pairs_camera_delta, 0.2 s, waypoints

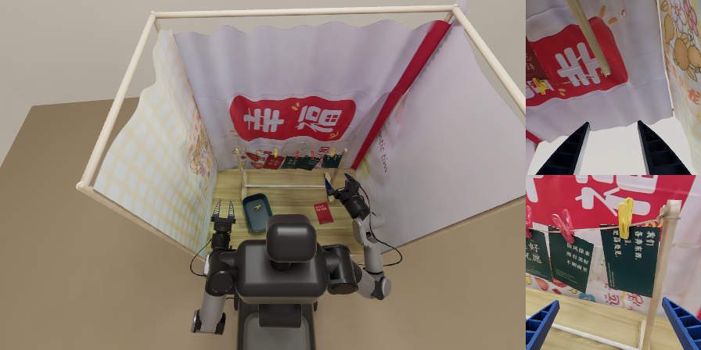R 381 18 1192, -25 -70 67, 96 -25 10, 102. L -190 140 1165, 9 -98 21, -96 -14 -26, 47. Camera 1456, -2 -47 -88

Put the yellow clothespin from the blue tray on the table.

L: position x=+14 y=-12 z=+58 rotation rx=-8.1 ry=+1.5 rz=+1.0 grip=-1
